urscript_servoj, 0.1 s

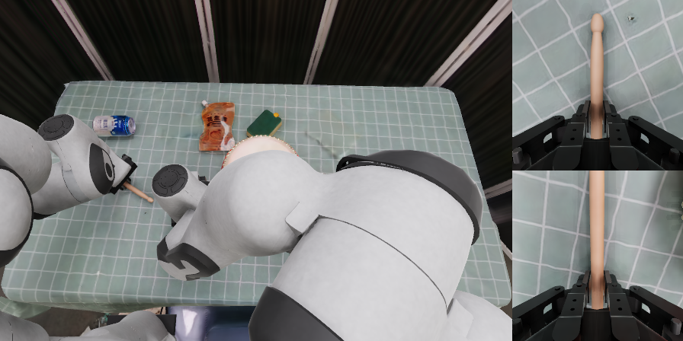R joints 36 20 13 -141 -7 158 1, 290 111 22, -5 -1 -100, 16 -99 1, 14. L joints 0 16 11 -149 -11 165 98, 420 348 23, 0 0 -100, -85 52 0, 14. Camera 120 -35 856, 37 -2 -93, -1 -100 1
servoj([0.6341, 0.3429, 0.2234, -2.4683, -0.1156, 2.7542, 0.0114]) # right
rq_move(212) # right
servoj([-0.0016, 0.2784, 0.1941, -2.6053, -0.1946, 2.8737, 1.7074]) # left
rq_move(212) # left

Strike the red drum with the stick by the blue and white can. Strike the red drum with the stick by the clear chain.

servoj([0.5936, 0.2455, 0.2717, -2.4798, -0.0715, 2.6705, -0.0218]) # right
rq_move(254) # right
servoj([-0.0407, 0.1905, 0.2442, -2.6221, -0.1332, 2.8052, 1.6602]) # left
rq_move(255) # left
